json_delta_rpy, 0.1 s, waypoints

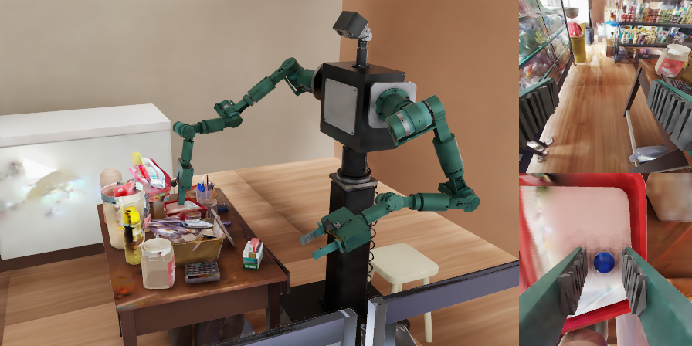R 605 -299 126, 18 -1 -98, -4 -100 0, 31. L 362 466 248, 94 -1 -35, -1 -100 2, 80. Camera 937 1617 948, -32 -88 -34, -94 34 0

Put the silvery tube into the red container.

{"right": {"position": {"x": -2.3, "y": 1.0, "z": 17.3}, "rotation": {"roll": 0.4, "pitch": -0.3, "yaw": 0.0}, "grip": 0.37}, "left": {"position": {"x": 0.0, "y": 0.1, "z": 0.0}, "rotation": {"roll": 0.1, "pitch": 0.0, "yaw": 0.0}}}
